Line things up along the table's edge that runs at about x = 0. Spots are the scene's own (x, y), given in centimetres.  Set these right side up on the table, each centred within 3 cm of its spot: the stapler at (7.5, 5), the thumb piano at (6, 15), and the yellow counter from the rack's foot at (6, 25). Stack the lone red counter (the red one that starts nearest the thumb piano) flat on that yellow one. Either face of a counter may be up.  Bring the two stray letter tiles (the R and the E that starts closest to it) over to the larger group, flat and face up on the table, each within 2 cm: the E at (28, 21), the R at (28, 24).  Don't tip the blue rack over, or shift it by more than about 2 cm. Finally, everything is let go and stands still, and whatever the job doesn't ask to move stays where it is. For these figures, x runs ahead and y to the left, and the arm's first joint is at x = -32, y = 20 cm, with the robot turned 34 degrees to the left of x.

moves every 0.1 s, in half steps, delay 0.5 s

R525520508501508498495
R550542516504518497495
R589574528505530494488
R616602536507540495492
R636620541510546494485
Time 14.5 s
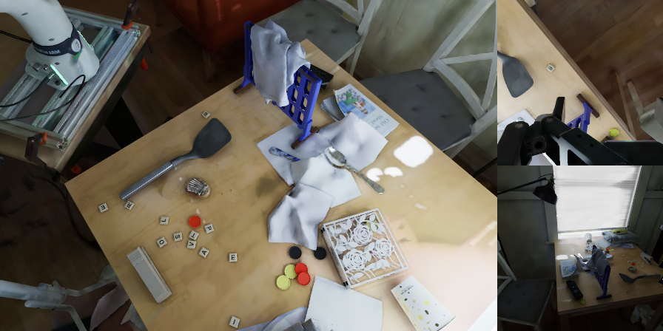C563 R446625433509599488503512599088e321541444

R646626547510550494492
R652622549512550495484
R656618549510550494489
R652614545508546493487
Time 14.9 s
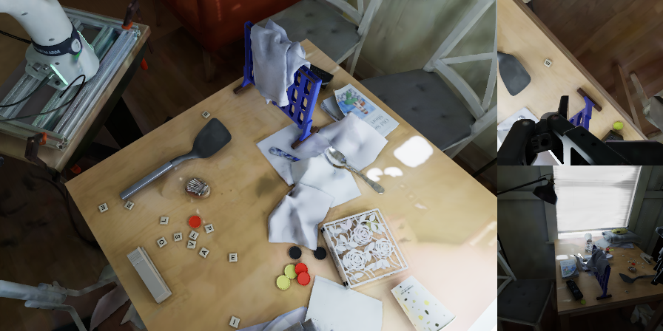C563 R455632436513598487515511598074e332537444

R647610540507542490493
R640608537504536487491
R633606533502532483500
R626606528497528479495
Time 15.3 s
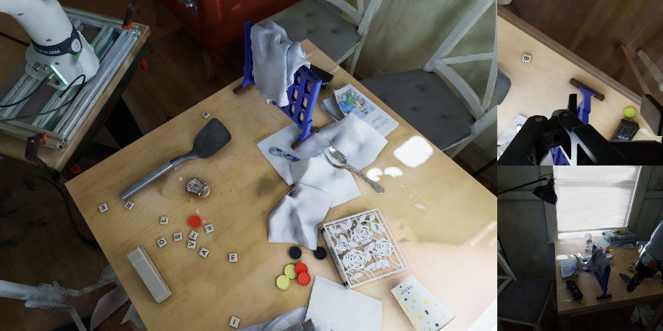C563 R473649442515598486539507592060e359530444

R622608524493526474500
R618608517487522472500
R617610515482520469500
R607598510478516472500
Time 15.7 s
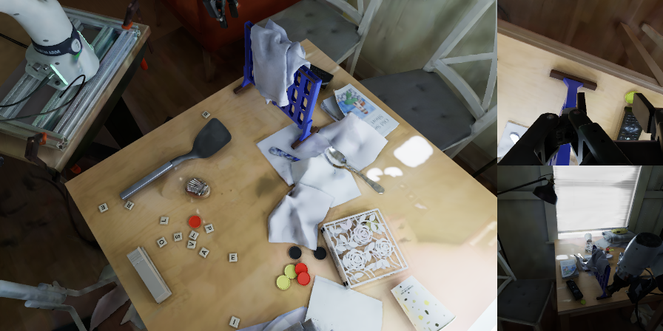C563 R489663446518597482554505584050e384531437

R597588503476514473500
R580564499478510476500
R566546497481506480500
R547524494486504487500
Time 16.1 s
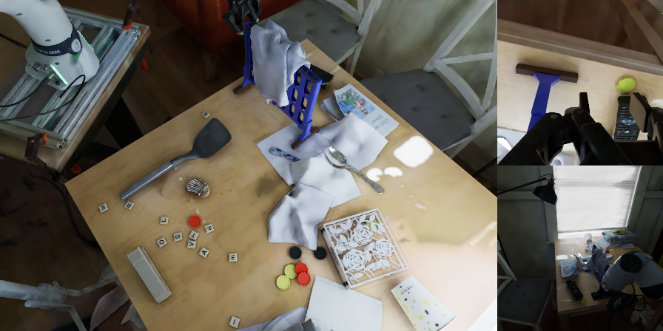C563 R504678448528593475564501577047e406540430

R535510492491502491500
R526500493494502495500
R520496492495500496500
R515494492495500496500
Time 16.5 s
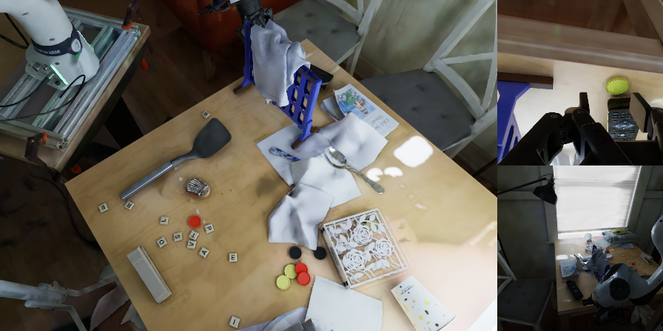C563 R515692449537585464569500572047e421550434

R512496493495500497500
R509498495
R505500498
hold
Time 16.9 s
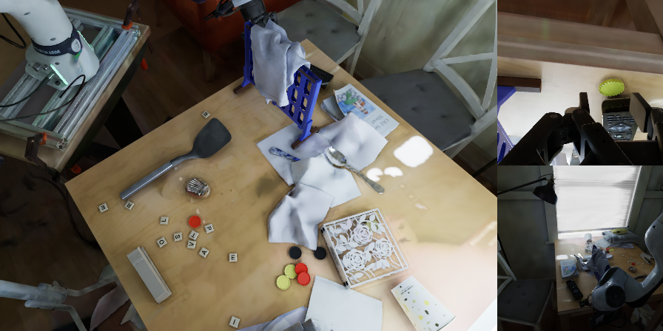C563 R518693449539584462570500572047e424553435

hold
hold
hold
hold
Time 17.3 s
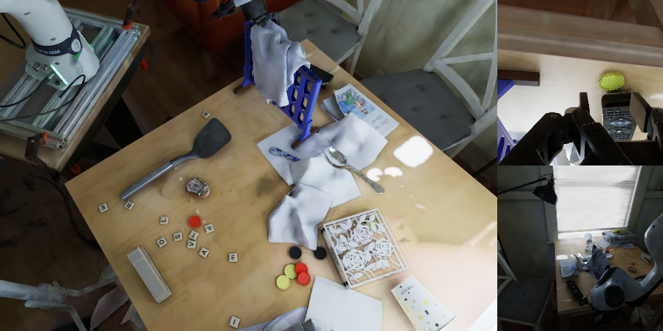C563 R519693448540583460570501571047e424554435

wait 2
R510512498
R520522496
R529534494
R534540494
R531540495
R525534494
R520526496
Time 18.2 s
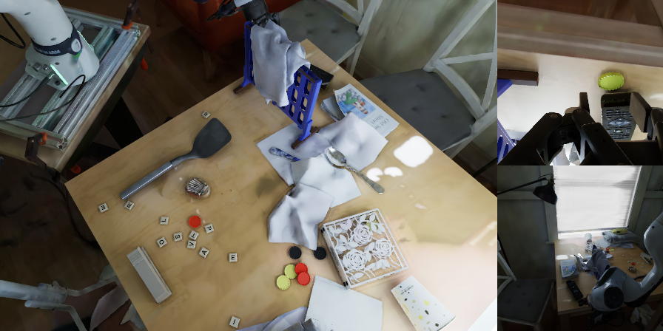C563 R520693448540582460570501572047e426555436

R514520498
R511514501
R508510502
R508510502
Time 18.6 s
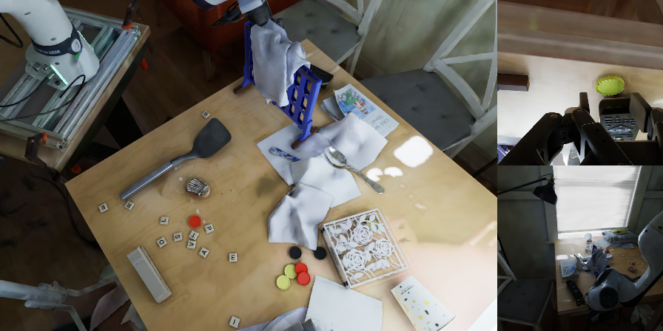C563 R524699446540582459570501571047e429559435

R509510500
R506510501
R505512503
R502512505
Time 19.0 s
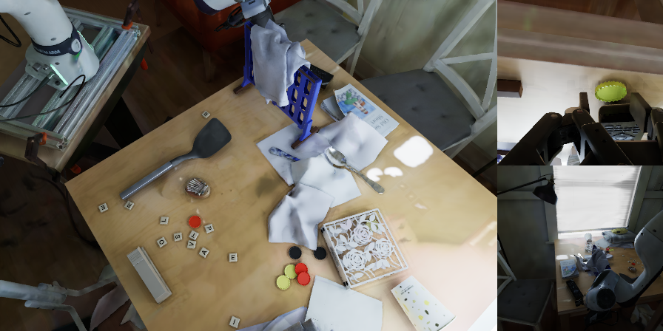C563 R525701446540582459570502571047e431561435

R502512505
R502512505
R502516505
R500518504
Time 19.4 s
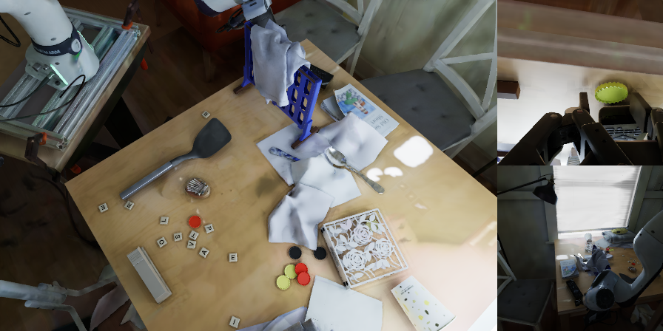C563 R526702445540582459570502571047e431562435

R499520506
R499520506
R497520505
R497520505
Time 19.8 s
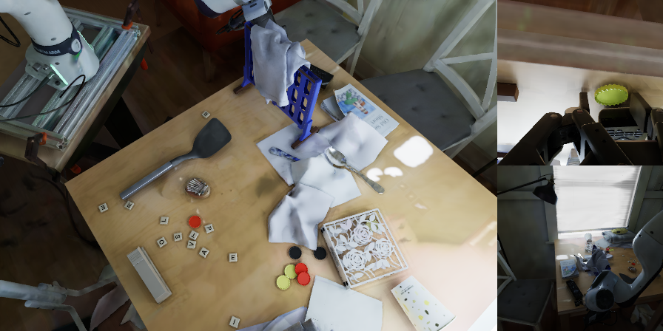C563 R526703445540582459570502571047e432563435

R497520505
R497520505
R497520505
R497520505
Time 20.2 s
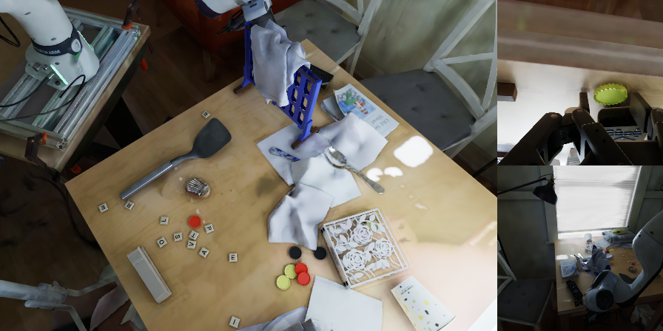C563 R527703445541581459570501571047e432563435

R497520505
R497510505
R497498505
R497498505504500502460
R497498505504500502460
R496498505504500502460
R494500504504500502465
R492500503504500502470
R492500503504500502470
R492500503504500502470
R492500503
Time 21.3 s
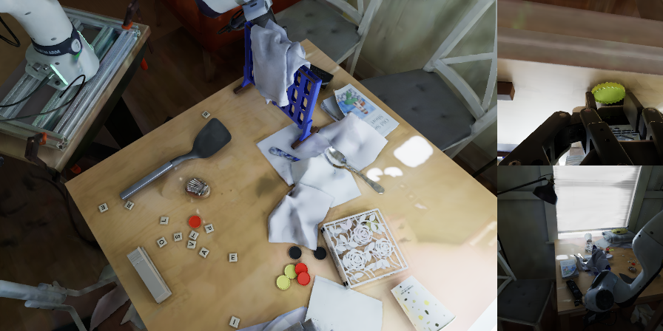C563 R527702445541581459570501571030e432563435

R492500503
R492500503
R492500503
R487486509
R480470515
R475460519
R471452519
R472454513
R475462506
R479470498
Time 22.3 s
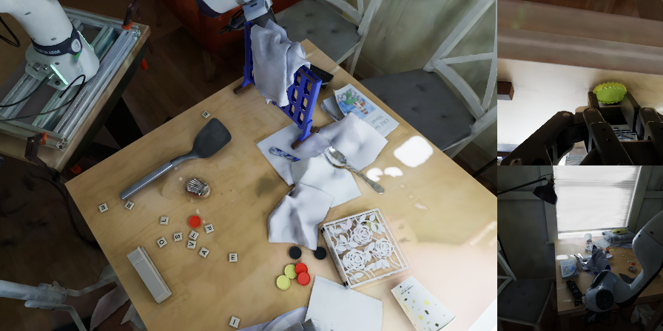C563 R527702445541582459570501571030e432563435

R479476497
R481478498
R481478498
R486480497
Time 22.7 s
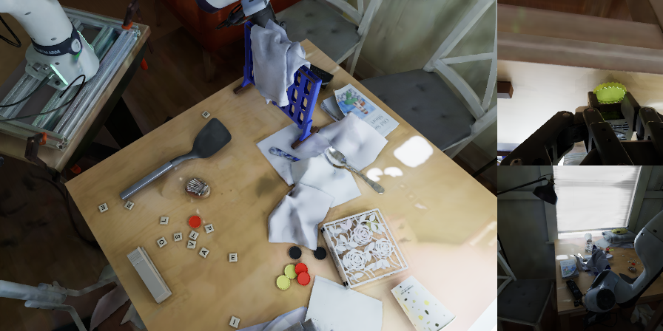C563 R526699448541582460570499571030e430561436

R490484497
R495490497
R496498498
hold
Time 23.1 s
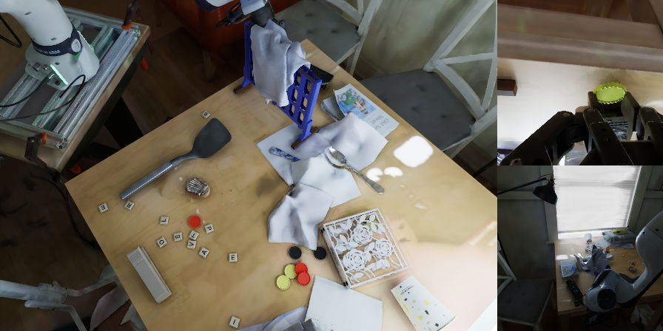C563 R525698448541582460570500571030e429559436

R503504499
R504504497
R505504498
R504504500
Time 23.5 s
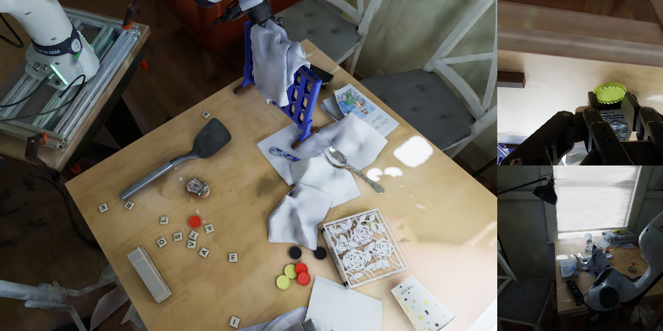C563 R523695448541582460570500571030e427557436

R504504502
R504504502
R504504502
R504504500
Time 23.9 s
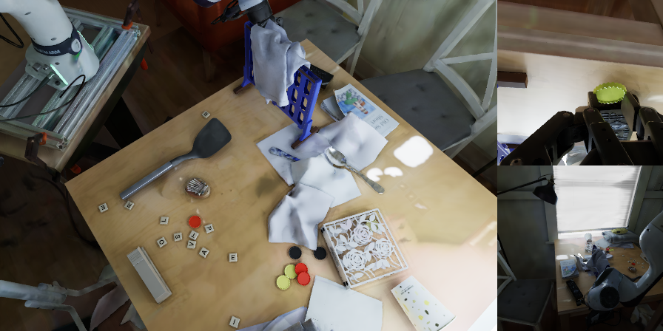C563 R523696448540582460570500571030e427557436

R504504500
R504504500
R504504500
R504504502
R505502503
R505502503
R504500500
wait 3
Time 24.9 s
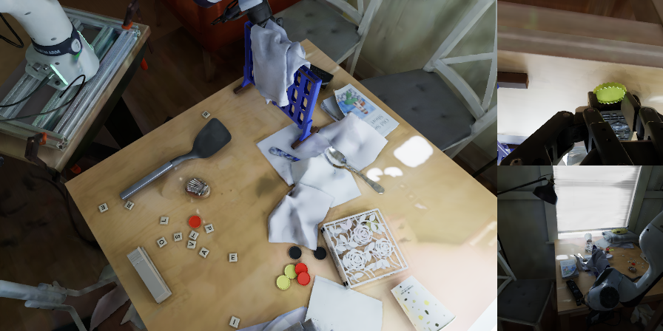C563 R523696448540582460570501571030e427557436

hold
R487484500
R473466500
R424466483
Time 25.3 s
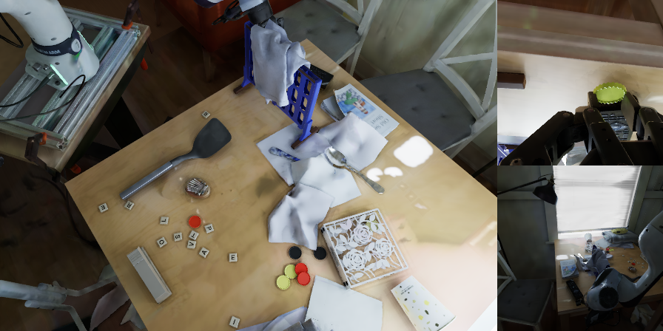C563 R524696448540582460570500571030e427557436

R375466464
R338470444500502500490
R324470432501506498490
R333470428504512497490
R347470426504516495490
R359472420504526495490
R367474413504532495490
R368476396504546495490
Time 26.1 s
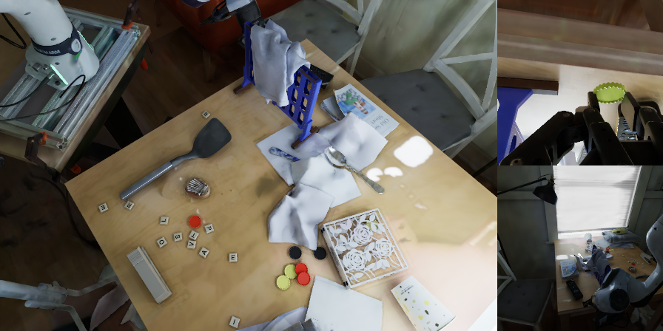C563 R511695444539582458571503571030e422552435

R367476380504558495490
R365476366504570495490
R364476358503578495490
R365476357501580494490
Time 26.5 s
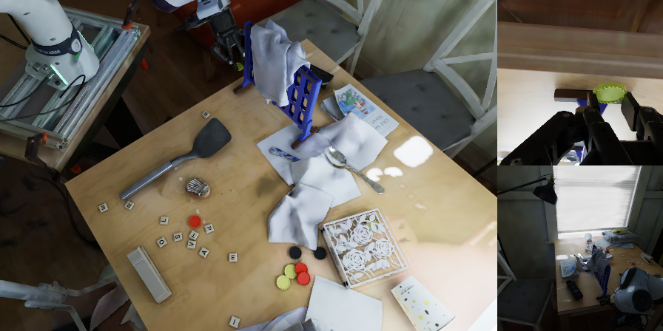C563 R491694433534582454577504563030e414544433

R366478359501582494490
R367480362501582494490
R369480363501582494490
R372484366501582494490
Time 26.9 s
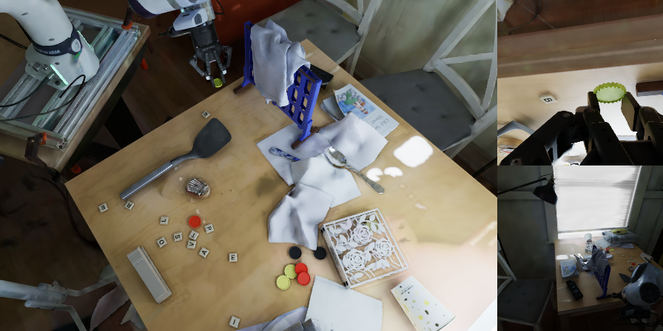C563 R473694412517582446594503535030e407540429

R374486370501582494490
R388500388499572493490
R402512404499564493490
R434530439499546493490
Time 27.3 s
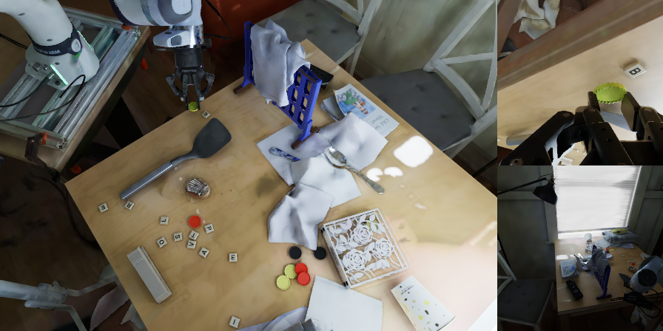C563 R455694389494582443600503494030e403538424

R460546467500530496490
R486546491500518496490
R501540503501510494490
R507530503502506492490
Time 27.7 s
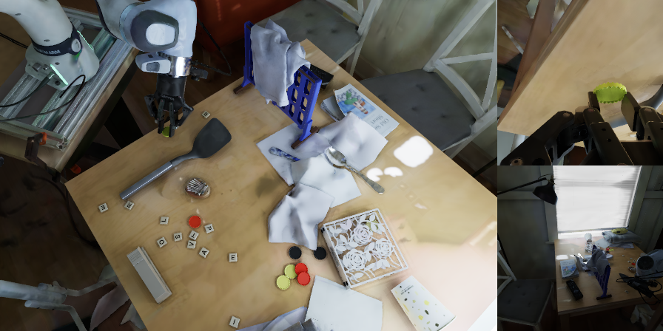C563 R438694369474582449591503458030e401538417

R510520503502504492490
R510514503502502492490e515506510
R508510502502502492490e514504511
R507510503501500494490
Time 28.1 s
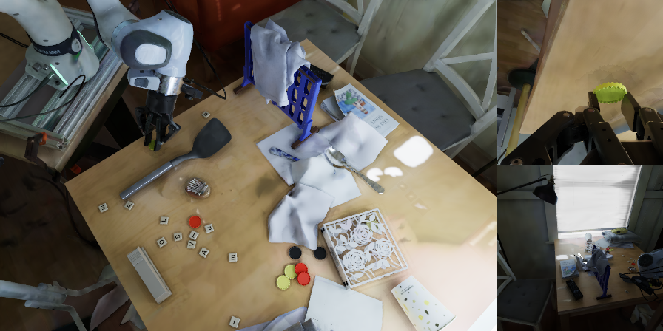C563 R432698364467581451585503448030e403540414

R506508505501502494490
R508508506501502494490
R506506505502502492490
R506506505502504492490
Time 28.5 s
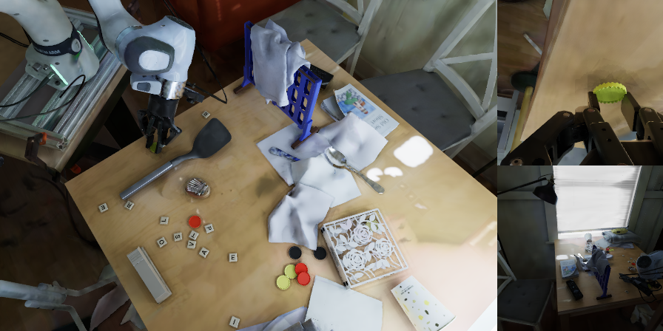C563 R432701364467581452585503447030e406542413

R505504504502504492490
R505504504501502494490
R505502504
R502502505
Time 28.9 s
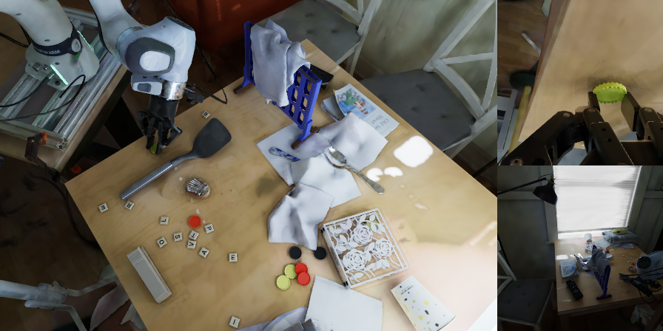C563 R432701364467581451585503448030e407543414

hold
hold
hold
R496498500
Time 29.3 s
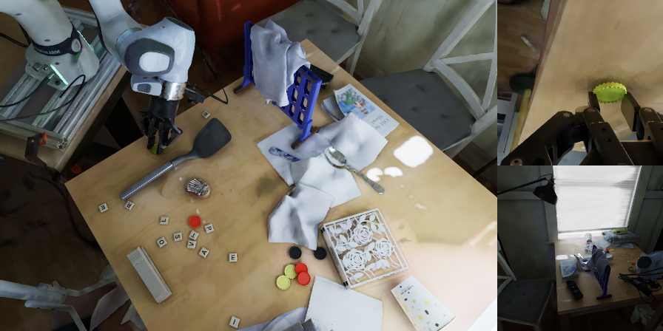C563 R433702364468582452585502447030e407543414

R496498500
hold
hold
hold
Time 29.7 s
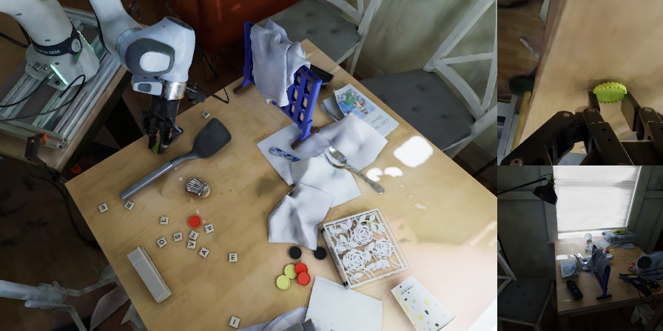C563 R433702364469582452584501446030e408543414

hold
hold
hold
R500498500501500498517
R500498500501500498517
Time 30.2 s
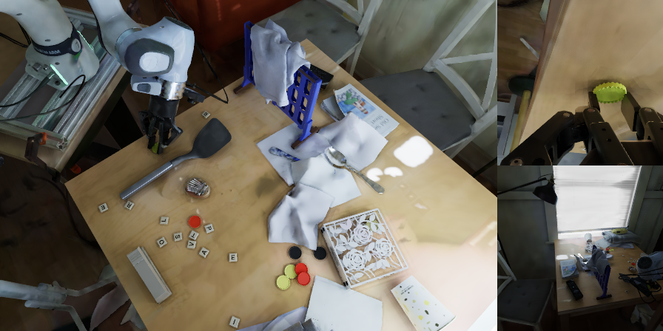C563 R433702364469582452585501447030e408543414

R500496500500502500517
R500496500500502500511
R500468500
R500442500
R513422473508488497500
R524410450516472494500
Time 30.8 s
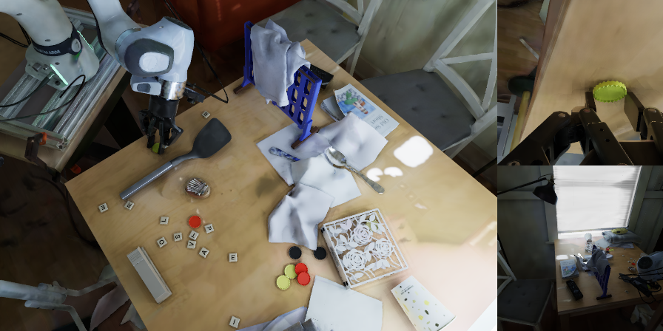C563 R433702365469582452585501447045e407543414

R537428420524458492500
R545452404532448489500
R547476398533444492500
R553494399532444493500
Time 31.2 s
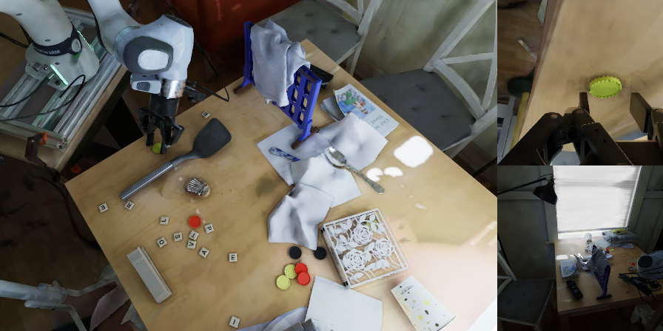C563 R435698364472583452585499448047e404541414

R560504405530448499500
R563514411527450500500
R565522416528450502500
R566526419528450502500
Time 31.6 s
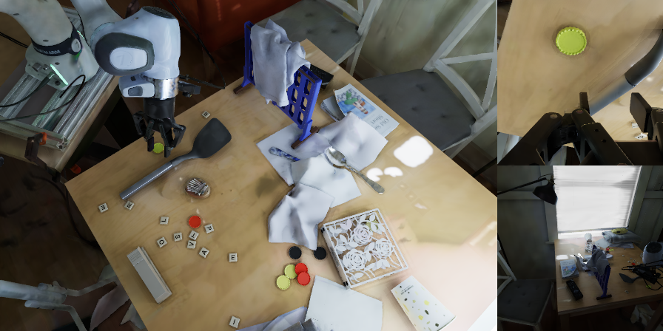C563 R441689352487590459595499469047e395537412

R569528413530450503500
R569528409531448504500
R570530407533448509500
R575530410537448511500e520580394
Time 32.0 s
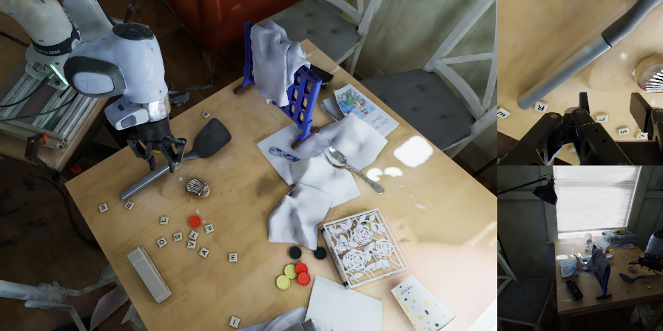C563 R446686340497595469599500490047e392538406

R574532420535452510500e528584402
R575532432534458508500
R563544457527470504500
R549554477523480502500
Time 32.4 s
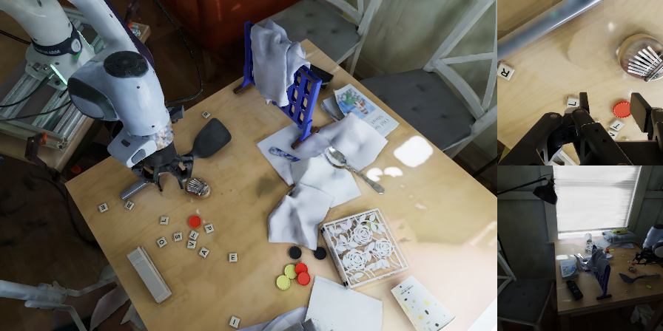C563 R453686327503598480599500515047e391542396

R536550495517490502500
R526542506515494501500
R522528510513498500500
R519520511511498501500
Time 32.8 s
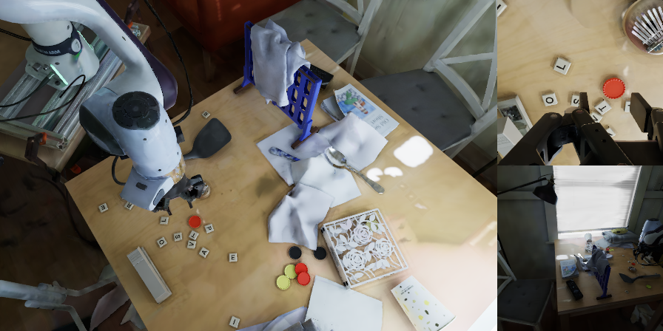C563 R459686314500600492593503537047e392549386

R518516513511498501500
R518516513511498501500
R516516512509500500500
R511514505507500499500
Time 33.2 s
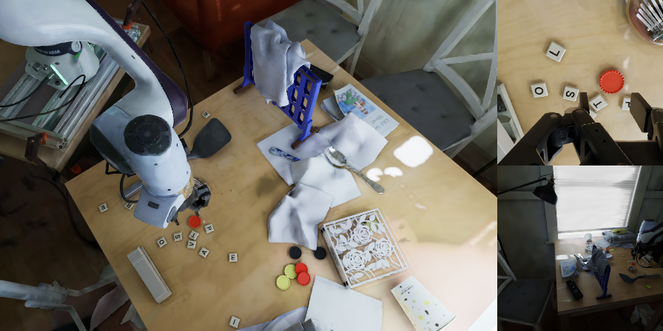C563 R462690311499600496590503543047e394555381

R505510503
R501504498
hold
R498496499
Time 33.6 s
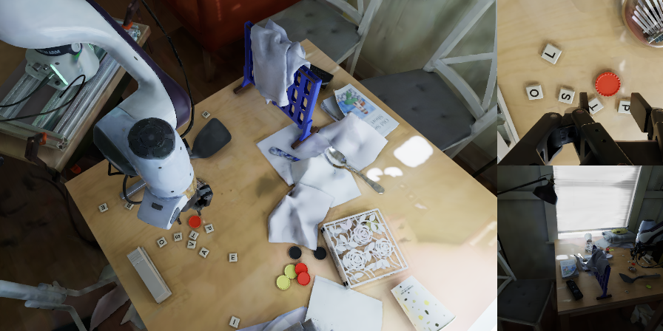C563 R464691312499600499590502543047e395556380

R497494501
R496496503
R496496503
R496496503
